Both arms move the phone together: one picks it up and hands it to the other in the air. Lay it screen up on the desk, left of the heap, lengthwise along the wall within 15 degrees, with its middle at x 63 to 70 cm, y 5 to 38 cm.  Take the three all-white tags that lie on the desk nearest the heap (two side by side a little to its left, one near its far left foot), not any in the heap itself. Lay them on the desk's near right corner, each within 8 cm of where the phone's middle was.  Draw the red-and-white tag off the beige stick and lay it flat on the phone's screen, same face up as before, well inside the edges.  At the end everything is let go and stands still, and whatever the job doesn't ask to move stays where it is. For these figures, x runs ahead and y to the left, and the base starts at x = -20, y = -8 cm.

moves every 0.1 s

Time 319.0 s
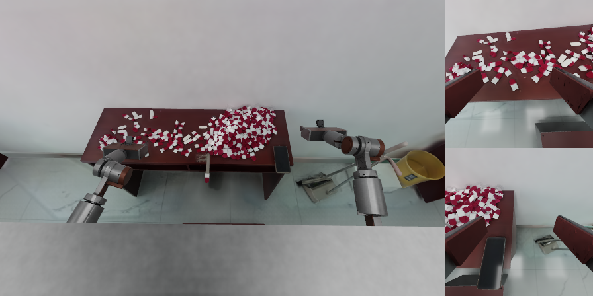C559 R605691390501568573600499499085e609650253 L394700376499567574600505496084e387652238 E500560

B504497495
R502498502 L503503498 B508494490
R502498501 L504504498 B512491486
R501498501 L503502499 B515489484
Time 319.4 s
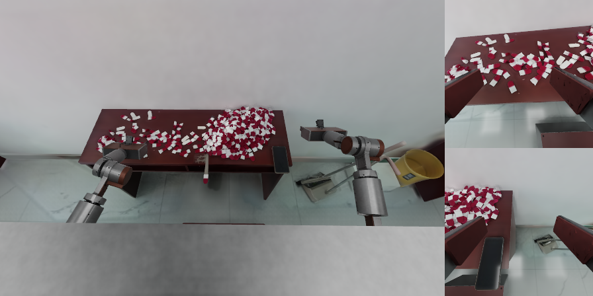C560 R608689391501568573600499499085e612648254 L397698377499567574600505496084e390650238 E500560

L502502499 B516488482
L502502499 B516488482
B516488482
B516488482
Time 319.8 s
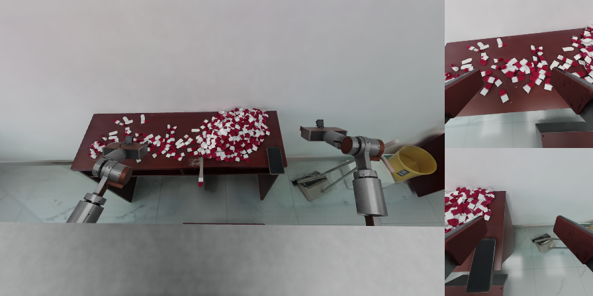C560 R610694390501568573600499500085e616653253 L399703374499567574600505497084e393655236 E500560

B516488482
B517488482
B517488482
B517488482
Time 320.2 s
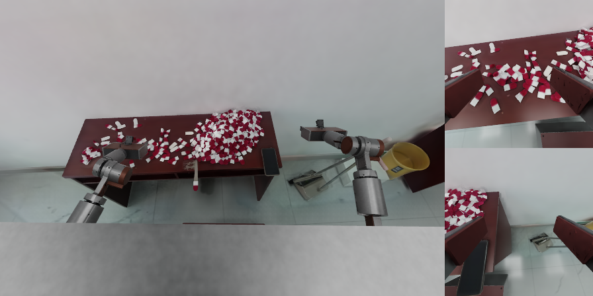C559 R611688391502568573600499498085e613647254 L400698380500567574600505495084e391650242 E500560

B517488481
B516488481
B516488482
B516488482
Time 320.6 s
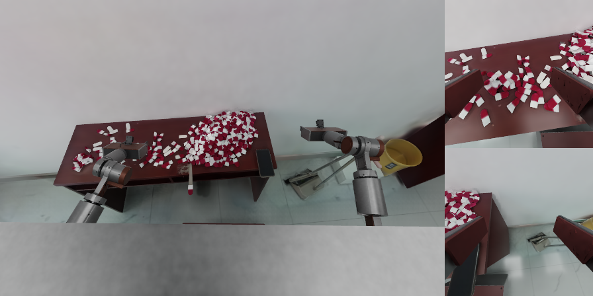C560 R607693388501568573600499499085e611653251 L396703373499567574600505497084e389655235 E500560

B516488482
B517488482
B517488481
B517488481
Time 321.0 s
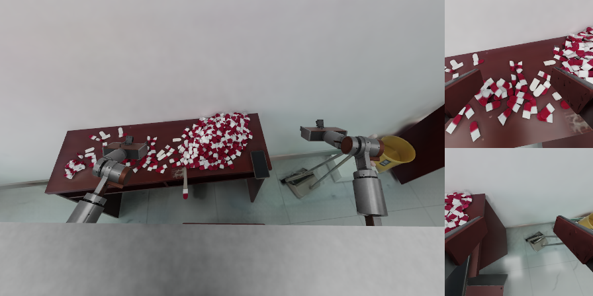C560 R608691396501568573600499499085e612650259 L397701382500567574600505496084e389653243 E500560

B517488482
B516488482
B516488482
B516488482
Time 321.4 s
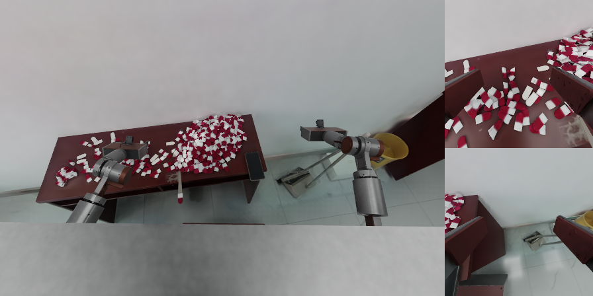C559 R606690393501568573600499500085e611649256 L395699378499567574600505497084e389651239 E500560

B516488481
B517488481
B517488481
B517488482
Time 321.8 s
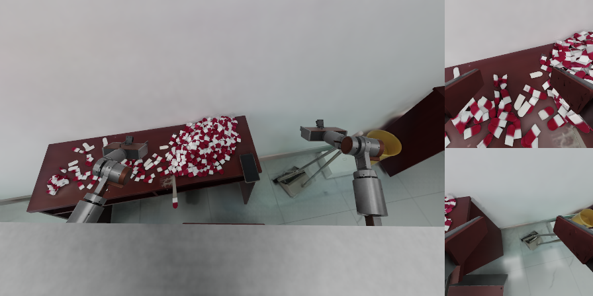C561 R612694388501568573600499500085e617653252 L401703373499567574600505497084e395655235 E500560

B517488482
B516488482
B516488482
B516488481
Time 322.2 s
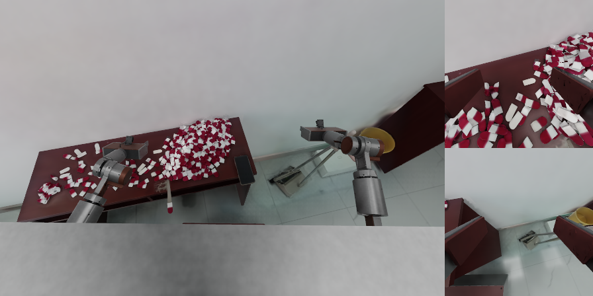C559 R606691389501568573600499499085e610651252 L395701375499567574600505496084e387653236 E500560

B517488482
B517488481
B517488482
B517488482
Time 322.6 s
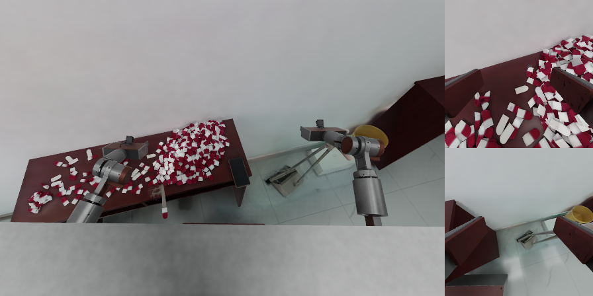C560 R606689389501568573600499500085e611648252 L395698373499567574600505497084e388650234 E500560

B516488482
B516488481
B516488481
B517488481
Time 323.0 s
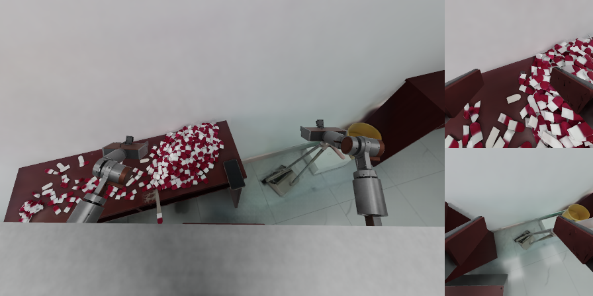C560 R607691388501568573600499499085e611651251 L396701374499567574600505496084e389653236 E500560

B517488482
B517488482
B517488482
B517489482
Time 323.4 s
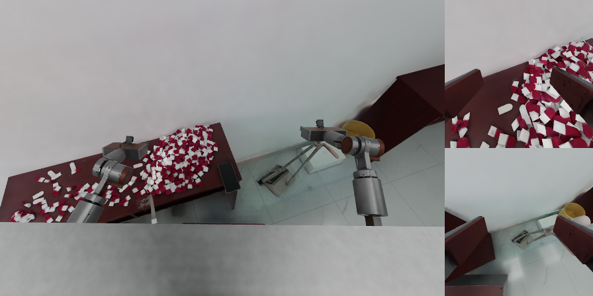C559 R607691391501568573600499499085e611651254 L396701377499567574600505496084e388653239 E500560

B517489482
B516489482
B516488481
B516488481
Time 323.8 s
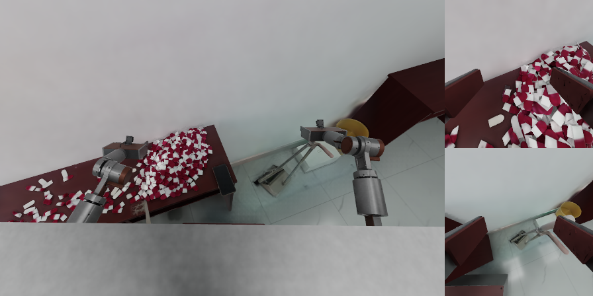C559 R607691392501568573600499499085e611651255 L396701378499567574600505496084e389653239 E500560

B517488481
B517488482
B517489482
B517489482
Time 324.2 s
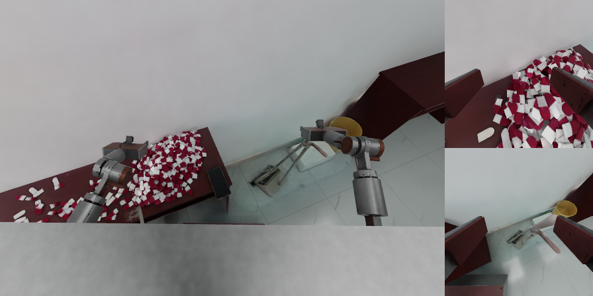C559 R612689389502568573600499498085e614649252 L401699378501567574600505495084e391651240 E500560

B517489482
B516488482
B516488482
B516488481
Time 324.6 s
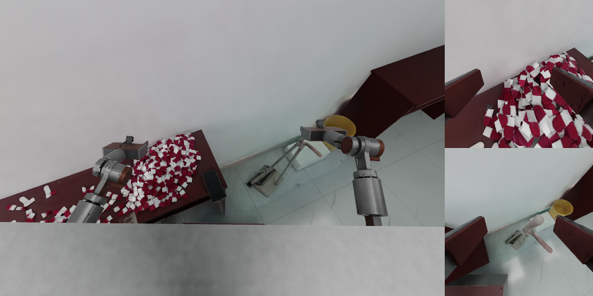C559 R604690390502568573600499499085e608649253 L393699377500567574600505496084e385651238 E500560

B513492486
B509495491
B505497495
hold
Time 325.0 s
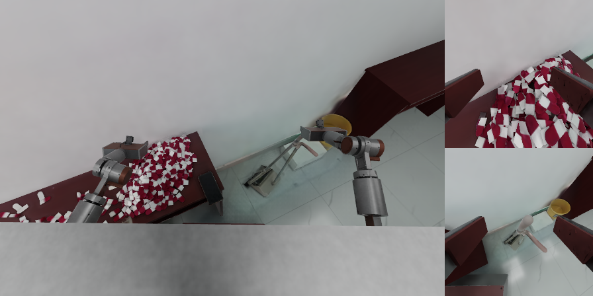C560 R605691391501568573600499499085e609650254 L394700376499567574600505496084e387652238 E500560

hold
hold
hold
R476519490497498501500e490502495
R411563460489491502500e464507481
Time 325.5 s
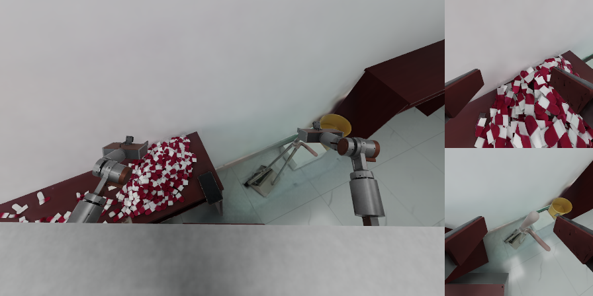C560 R596698387499571570600500502085e605651252 L394700376499567574600505496084e387652238 E500560

R336598418482483504500e434508465
R388560442489489503500e455504475
R373548423490486504500e450499471
R404535441492489503500e462498478
